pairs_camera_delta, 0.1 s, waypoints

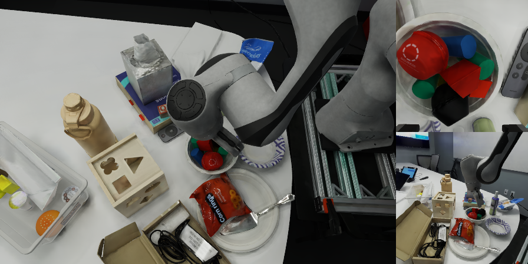R 35 -6 719, 19 16 97, -74 -62 25, 64. Camera 777, 1 -45 -89

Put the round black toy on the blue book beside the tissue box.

position x=+21 y=+11 z=+31 rotation rx=-0.9 ry=+2.0 rz=+1.3 grip=-1
